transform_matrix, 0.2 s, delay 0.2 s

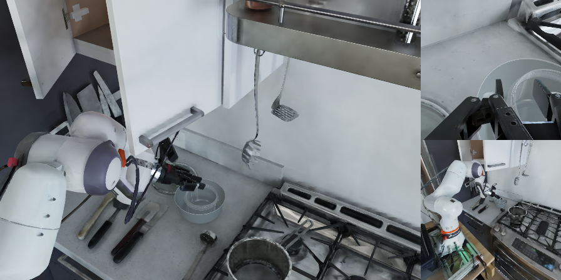R 738 182 87, 70 -52 -49, -52 -84 15, 41. Camera -26 -519 1048, 61 52 -60, 65 -76 0
matrix: 0.492 -0.521 0.697 0.738 -0.153 -0.840 -0.520 0.182 0.857 0.149 -0.493 0.087; gripper: 0.041

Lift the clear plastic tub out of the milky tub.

matrix: 0.480 -0.531 0.698 0.738 -0.180 -0.838 -0.514 0.181 0.859 0.121 -0.498 0.072
